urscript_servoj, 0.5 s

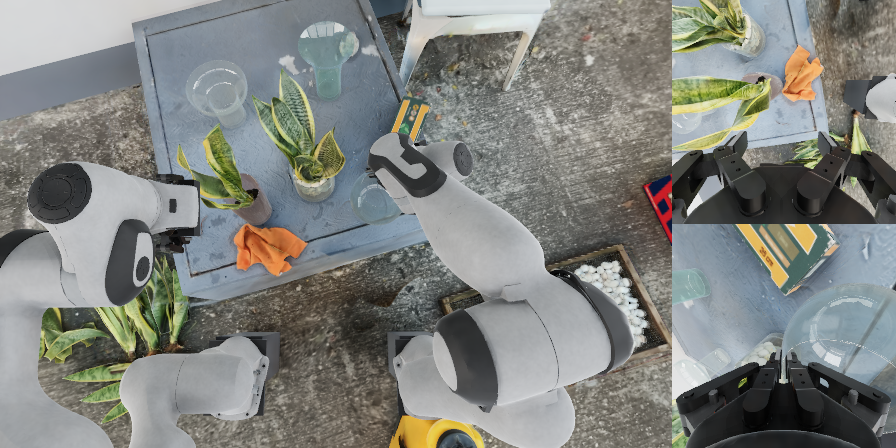R joints 7 3 6 -140 65 153 -26, 524 -125 472, 28 49 -83, -82 -32 -47, 5. L joints 0 -53 -1 -147 1 106 44, 325 278 721, 20 2 -98, -98 -1 -20, 85. Camera 127 -37 1394, 26 2 -97, -1 -100 -2
servoj([0.1179, 0.0546, 0.0999, -2.4412, 1.1261, 2.6663, -0.4518]) # right
rq_move(241) # right
servoj([0.0045, -0.9164, -0.0098, -2.5601, 0.0166, 1.8461, 0.7665]) # left
rq_move(0) # left

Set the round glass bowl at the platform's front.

servoj([0.1259, 0.1012, 0.1220, -2.4433, 1.2990, 2.7291, -0.6067]) # right
rq_move(255) # right
